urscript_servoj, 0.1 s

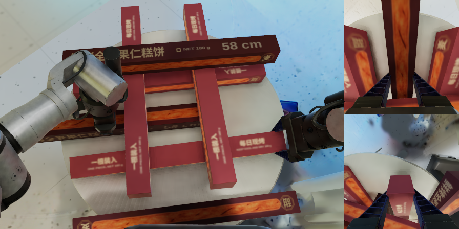R joints -29 -62 28 -86 -78 69 6, 379 -317 68, 13 21 -97, -98 -12 -16, 56. L joints -69 32 -66 -56 69 77 -46, 448 162 42, -1 12 -99, 99 10 0, 54. Camera 146 -4 901, 36 -2 -93, -1 -100 2
servoj([-0.5105, -1.0797, 0.4848, -1.4957, -1.3602, 1.2033, 0.1042]) # right
rq_move(117) # right
servoj([-1.2028, 0.5620, -1.1436, -0.9722, 1.2058, 1.3457, -0.8044]) # left
rq_move(123) # left

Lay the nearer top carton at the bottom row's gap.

rq_move(131) # right
servoj([-1.1835, 0.5490, -1.0923, -0.9624, 1.1569, 1.3725, -0.8007]) # left
rq_move(87) # left
